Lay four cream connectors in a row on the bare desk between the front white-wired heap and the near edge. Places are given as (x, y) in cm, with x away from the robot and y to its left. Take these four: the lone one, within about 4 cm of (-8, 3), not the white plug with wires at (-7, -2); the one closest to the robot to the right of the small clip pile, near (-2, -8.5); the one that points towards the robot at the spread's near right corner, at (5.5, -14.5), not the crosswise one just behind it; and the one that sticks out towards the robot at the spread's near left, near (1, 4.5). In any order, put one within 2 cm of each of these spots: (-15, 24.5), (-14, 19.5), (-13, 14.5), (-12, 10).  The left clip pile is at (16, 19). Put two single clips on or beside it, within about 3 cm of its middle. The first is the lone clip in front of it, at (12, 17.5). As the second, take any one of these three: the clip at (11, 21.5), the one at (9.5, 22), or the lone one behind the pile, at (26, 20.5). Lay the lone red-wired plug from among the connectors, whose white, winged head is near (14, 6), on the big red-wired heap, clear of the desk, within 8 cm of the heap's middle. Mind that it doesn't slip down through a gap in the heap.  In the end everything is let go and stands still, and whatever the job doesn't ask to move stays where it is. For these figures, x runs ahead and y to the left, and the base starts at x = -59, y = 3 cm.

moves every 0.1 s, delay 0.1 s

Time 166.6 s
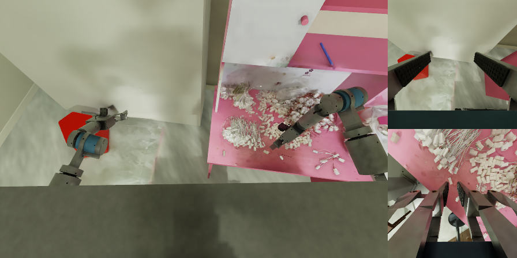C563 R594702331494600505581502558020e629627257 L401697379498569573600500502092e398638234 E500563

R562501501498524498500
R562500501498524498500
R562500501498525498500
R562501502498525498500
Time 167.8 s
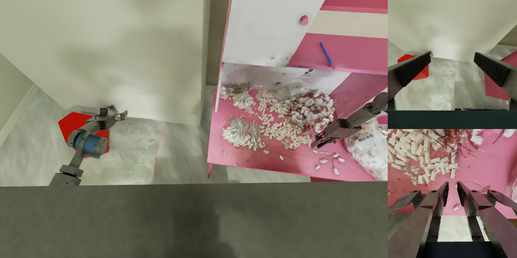C563 R644712333499600501600501492020e639622256 L401697379498569573600500502092e398638234 E500563

R500504501
R500503501
R500502501
hold
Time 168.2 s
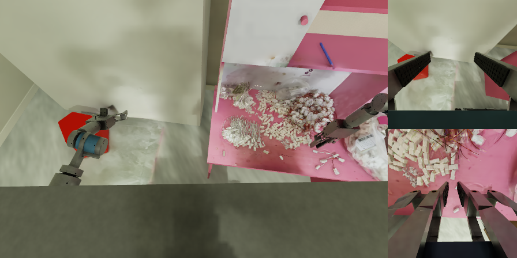C563 R644713334499600501600501491020e638622256 L401697379498569573600500502092e398638234 E500563

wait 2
R500507502
R500514505499499499500
R500514505
R500511504
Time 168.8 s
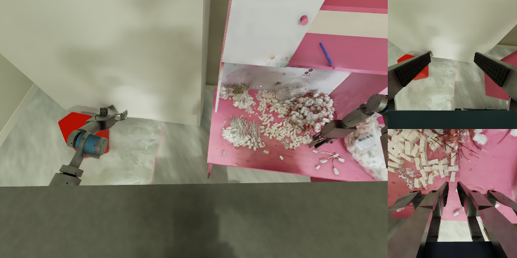C563 R644717335500600500600500492020e636623258 L401697379498569573600500502092e398638234 E500563

R500508503
R500506502
R500504502
R500503501
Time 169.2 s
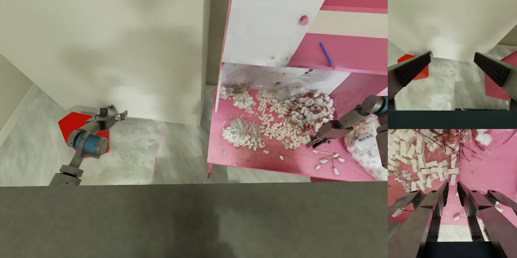C563 R644720337500600500600500492020e635623260 L401697379498569573600500502092e398638234 E500563

R500502501500499500489
R500501500500499500489
R500500500500500500493
hold
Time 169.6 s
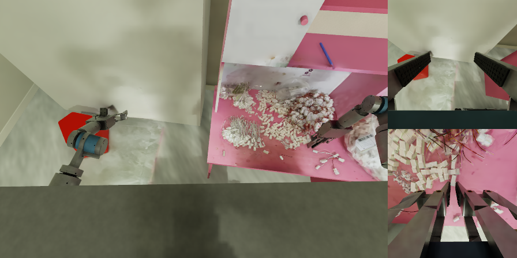C563 R644720337500600500600500493012e635623260 L401697379498569573600500502092e398638234 E500563

R500493498
R499486496
R493479490
R486474485
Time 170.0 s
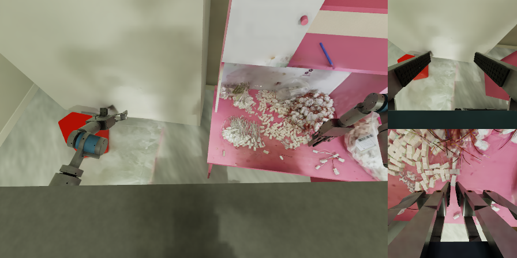C563 R643716337501600501600500493012e636623259 L401697379498569573600500502092e398638234 E500563

R484481487
R484490490
R491496494
R498499499
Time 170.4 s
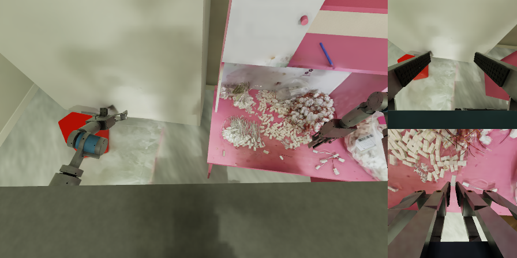C563 R638709332501600501600499493012e637623254 L401697379498569573600500502092e398638234 E500563

hold
hold
R492499496
R484498493
R470497489
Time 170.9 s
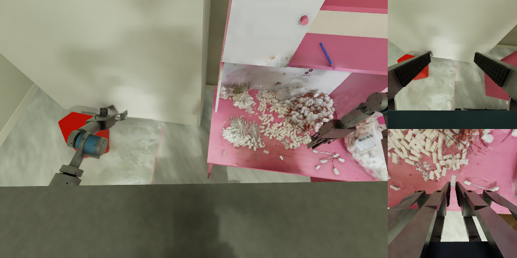C563 R635708331501600501600499493012e636624253 L401697379498569573600500502092e398638234 E500563

R458496485500498500500
R448498488
R441500493500498500500
R439501496500497500500
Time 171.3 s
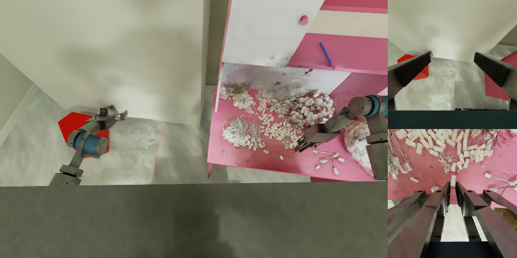C563 R616706326500600501600500494012e630628251 L401697379498569573600500502092e398638234 E500563

R438500497
R438500498500498501500
R439501499
R439501499500498500500
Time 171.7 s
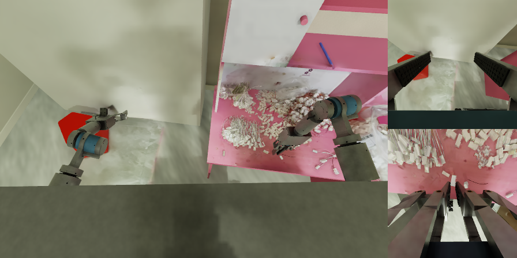C563 R589707323500600500600500497012e616633253 L401697379498569573600500502092e398638234 E500563

R437500498500497500500
R439500498
R439500498500498500500
R446509499500497500500
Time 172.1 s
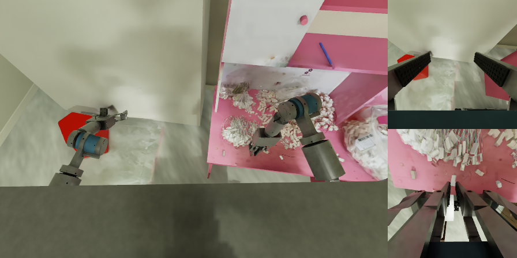C563 R563707322500600500600500499012e601634257 L401697379498569573600500502092e398638234 E500563

R453518499
R475523499e481502495
R493526500
R500520500
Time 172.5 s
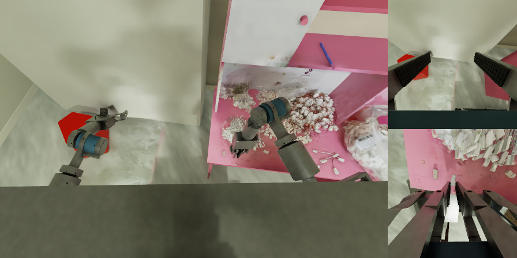C563 R547714322500600500600500502012e590634259 L401697379498569573600500502092e398638234 E500563

R500512500
R500508500
R500506500
R500503500500500500513
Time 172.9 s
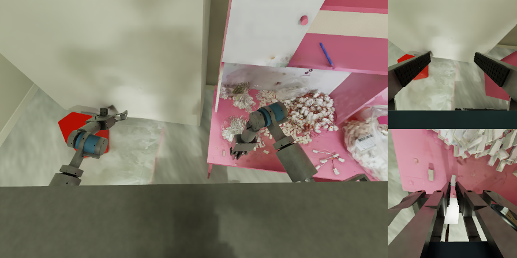C563 R548719323500600500600500501012e590635258 L401697379498569573600500502092e398638234 E500563

R500501500500500500513
R500501500500500500509
hold
hold
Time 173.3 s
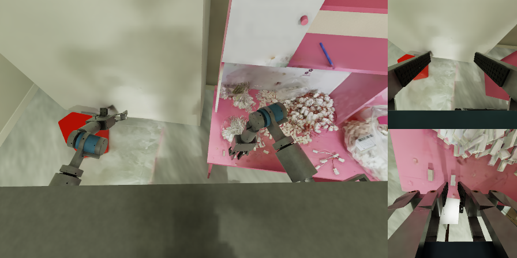C563 R548720323500600500600500501023e590635258 L401697379498569573600500502092e398638234 E500563

hold
R500492500
R500483500
R503468500500498500500
R506457501500496501500
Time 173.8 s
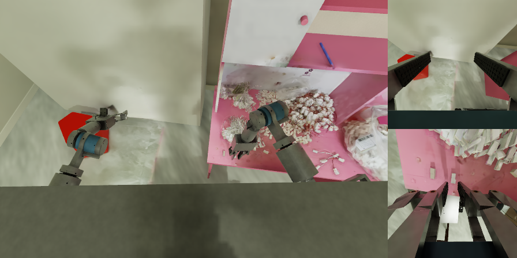C563 R548715322500600500600500502023e591635258 L401697379498569573600500502092e398638234 E500563

R525468504501484501500
R543482505502472501500
R550493506502470500500
R552500506501470500500
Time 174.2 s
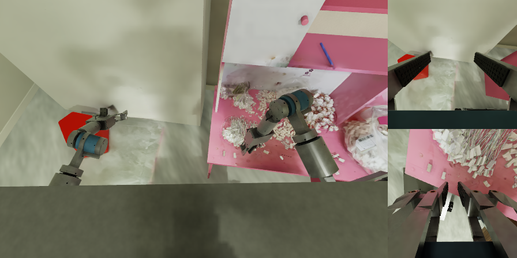C563 R560703324498600502594501533023e602633260 L401697379498569573600500502092e398638234 E500563

R553501507501470500500
R551500506501470501500
R548504506501472501500
R545507506502473501500
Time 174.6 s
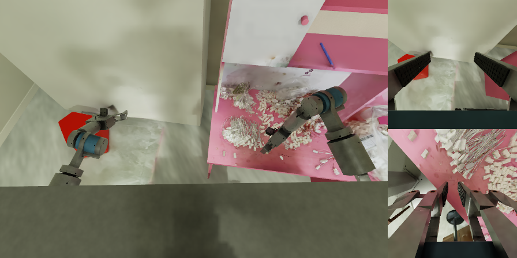C563 R581703327496600502568501573023e622630260 L401697379498569573600500502092e398638234 E500563

R525514505501484500500
R506521504500496499500
R498518503
R497513502
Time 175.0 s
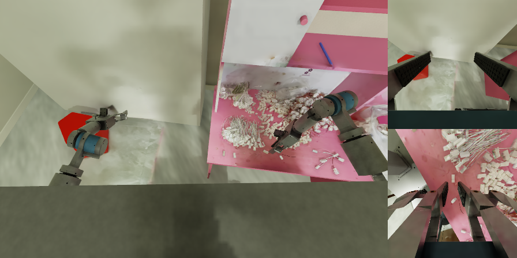C563 R590709329496600503552500585023e630627258 L401697379498569573600500502092e398638234 E500563

R497509501
R499506501
R499504501
R499503500
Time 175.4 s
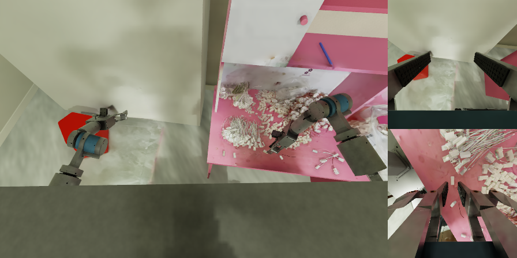C563 R589712330496600503552500585023e628627258 L401697379498569573600500502092e398638234 E500563

hold
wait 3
R498508501
R497515502
R496515502
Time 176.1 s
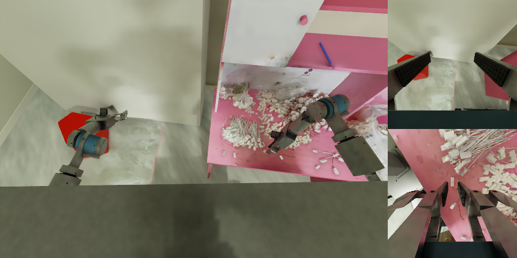C563 R588715330496600503552500585023e627628258 L401697379498569573600500502092e398638234 E500563

R497513501
R498510501
R498507500
R498504500
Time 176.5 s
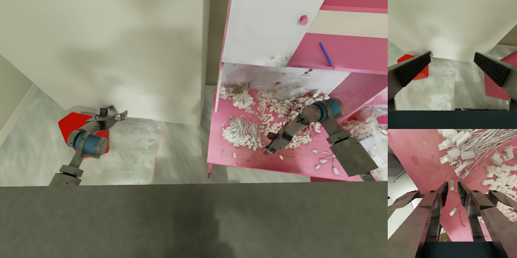C563 R587719331496600503552500585023e626629258 L401697379498569573600500502092e398638234 E500563

R499503501
R500502501500501501485
R500501500500501501485
R500501499500500500492
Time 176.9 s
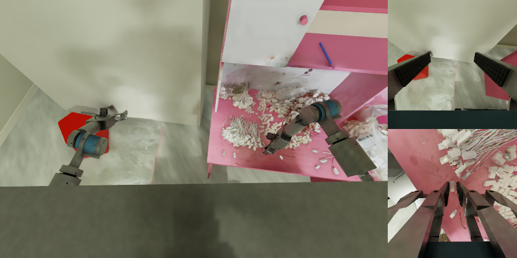C563 R587720331495600503552500585011e625629258 L401697379498569573600500502092e398638234 E500563

hold
R502494499
R504487498
R499479496
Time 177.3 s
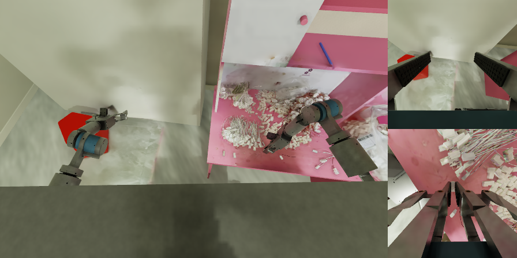C563 R587719331495600504552499585009e626629258 L401697379498569573600500502092e398638234 E500563

R493473493
R489481493
R486490495
R492496497
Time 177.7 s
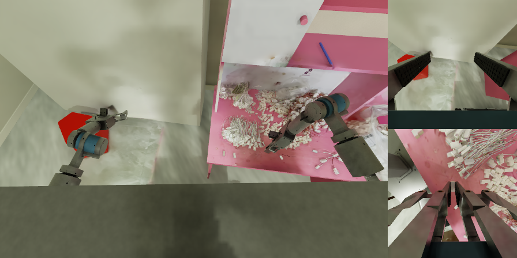C563 R584710328495600503552500585009e627628258 L401697379498569573600500502092e398638234 E500563

R498499499
R500501500
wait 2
R493500498500511500500
R485499497500522500500
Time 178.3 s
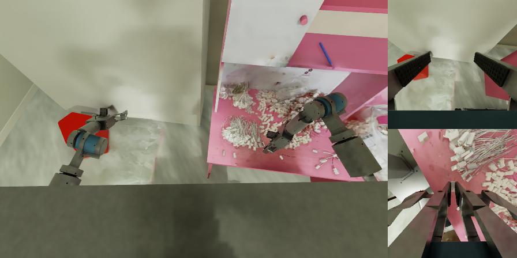C563 R582709328495600504556500583009e625629258 L401697379498569573600500502092e398638234 E500563

R480499496500527500500
R478499496500530500500
R477499496500530500500
R476499496500530500500
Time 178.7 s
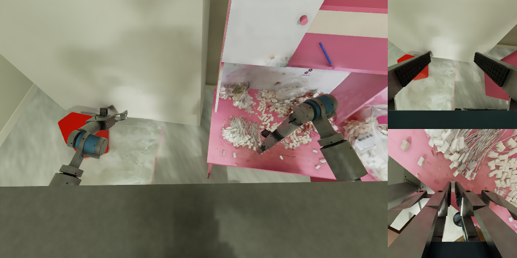C563 R574708326497600505586500551009e616632256 L401697379498569573600500502092e398638234 E500563

R476499495500531500500
R477499495500531500500
R478507496500530501500
R478515496500529501500
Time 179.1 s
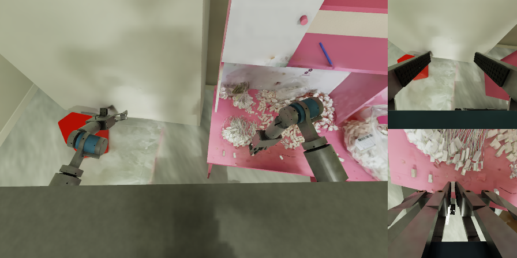C563 R565708324499600506600500505009e603635254 L401697379498569573600500502092e398638234 E500563

R487522497500516500500
R494526499500503500500
R499520499
R499513499
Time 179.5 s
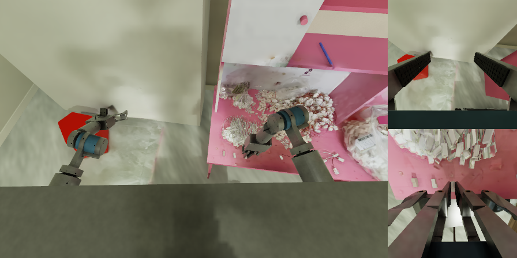C563 R561717323500600506599501484009e596636251 L401697379498569573600500502092e398638234 E500563

R500509500
R500506500
R500503500500500500516
R499501500500500500515
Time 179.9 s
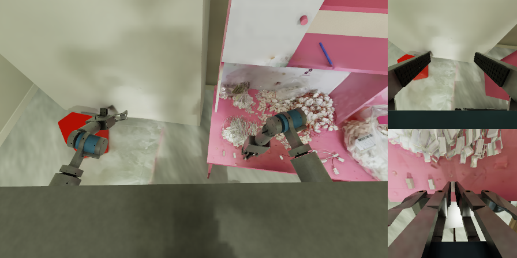C563 R561720323500600506599501484011e596637250 L401697379498569573600500502092e398638234 E500563

R499501500500500500510
hold
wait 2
R500491500
R500482499
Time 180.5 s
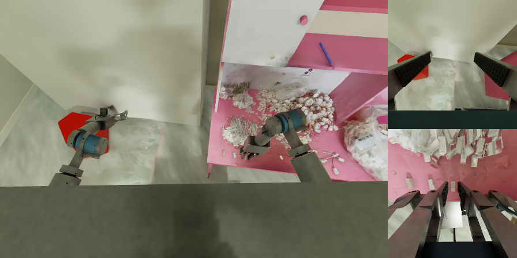C563 R561719323500600506599501484022e596637250 L401697379498569573600500502092e398638234 E500563

R503468500
R506456502500502500500
R526468515499506500500
R545484527498509500500
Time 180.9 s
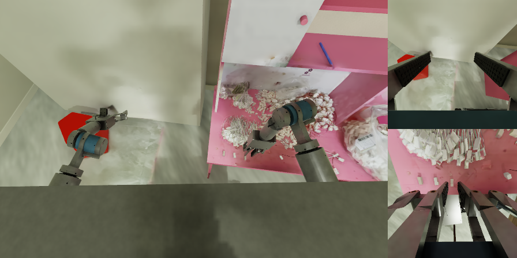C563 R563706323500600505598501482022e598636253 L401697379498569573600500502092e398638234 E500563

R552494531498510500500
R553498532498510501500
R548503530498509501500
R542506528499508500500
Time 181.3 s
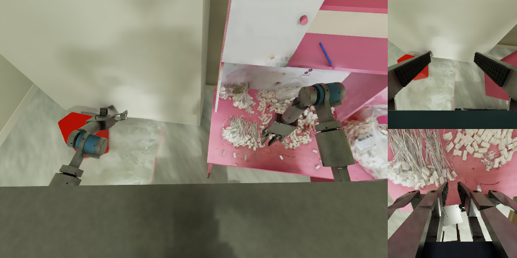C563 R585704336500600501595500468022e605632263 L401697379498569573600500502092e398638234 E500563

R526514519499505500500
R511520512
R505518506
R502513504
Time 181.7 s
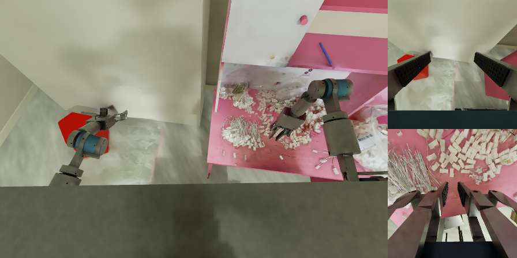C563 R595710343500600500592500462022e608629268 L401697379498569573600500502092e398638234 E500563

R501509502
R500506502
R500504501
R500503501
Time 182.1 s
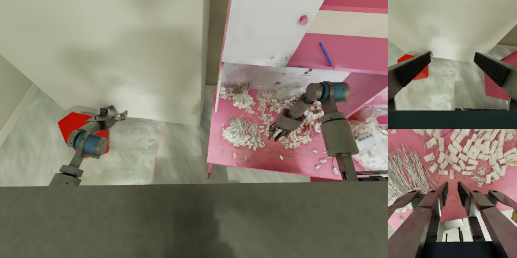C563 R595713344500600500592500462022e608629269 L401697379498569573600500502092e398638234 E500563

R500502500
hold
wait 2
R500507503
R499514506
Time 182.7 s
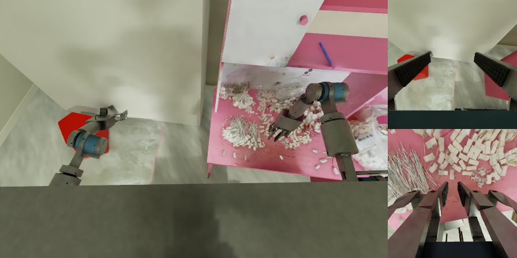C563 R595714345500600500592500462022e608629269 L401697379498569573600500502092e398638234 E500563

R500513505
R500511504
R501509503
R501506502
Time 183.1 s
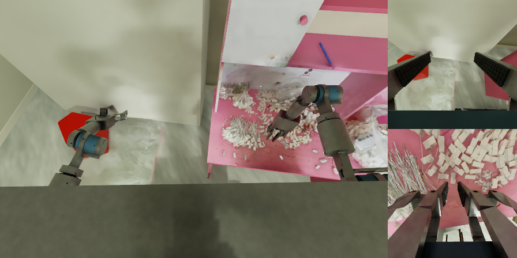C563 R595719346500600500592500462022e607629270 L401697379498569573600500502092e398638234 E500563

R500504501
R500503501
R500502501500500500487
R500501500500500500487
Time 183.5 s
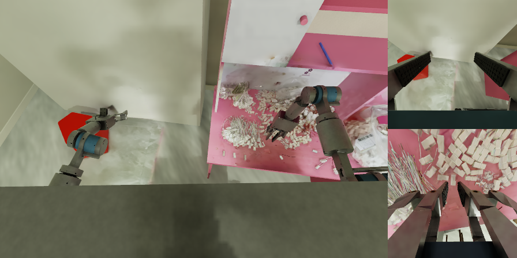C563 R596721347499600500592500462020e606629271 L401697379498569573600500502092e398638234 E500563

R500500500500500500492
hold
R499493498
R498485496
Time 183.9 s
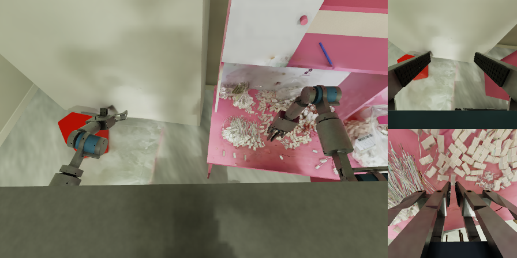C563 R595720347500600500593500462011e606629270 L401697379498569573600500502092e398638234 E500563

R492478488
R487474480
R487482481
R488490484
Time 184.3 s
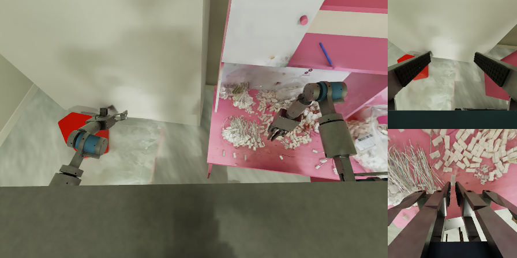C563 R592710343500600501593500462011e607630267 L401697379498569573600500502092e398638234 E500563

R493497490
R498500497
hold
hold
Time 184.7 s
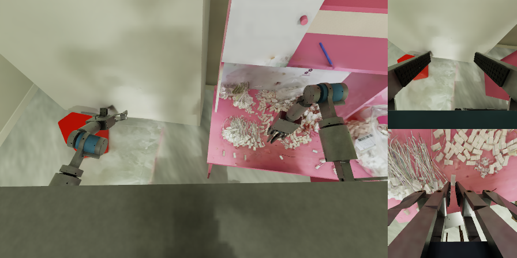C563 R590709339500600501593500462011e606631264 L401697379498569573600500502092e398638234 E500563

hold
R494500494500498500500
R488499487500496500500
R478498474500492500500
R469498464500489500500
R465505460500488500500
